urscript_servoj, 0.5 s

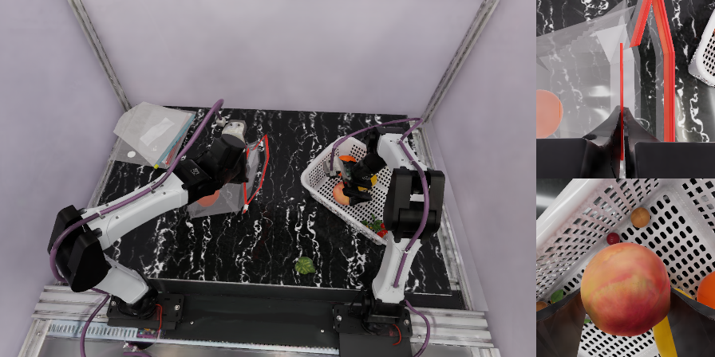R joints -1 115 90 -71 -29 -102, 362 -255 84, -9 49 -87, 98 18 -1, 74. L joints -43 85 69 -24 -21 -27, 337 61 220, 78 -23 -58, -17 -97 16, 2. Camera -188 -42 967, 55 4 -83, 6 -100 0
servoj([-0.0146, 2.0128, 1.5705, -1.2427, -0.5070, -1.7848]) # right
rq_move(42) # right
servoj([-0.7439, 1.4753, 1.2128, -0.4104, -0.3634, -0.4695]) # left
rq_move(251) # left

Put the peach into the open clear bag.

servoj([-0.0566, 1.9930, 1.6528, -1.3630, -0.6492, -1.7789]) # right
rq_move(157) # right
rq_move(255) # left
